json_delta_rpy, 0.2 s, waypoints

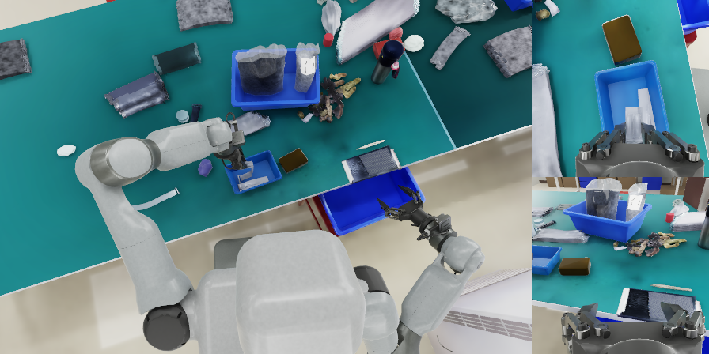R 304 -437 196, 75 35 -56, 42 -91 -1, 89. L 470 45 150, 2 -27 -96, -99 -11 1, 22. Camera 55 -4 1326, 29 -2 -96, -9 -100 -1

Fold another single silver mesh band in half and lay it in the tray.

{"left": {"position": {"x": 4.8, "y": -17.2, "z": -18.1}, "rotation": {"roll": 0.9, "pitch": -0.4, "yaw": 1.4}, "grip": 0.14}}
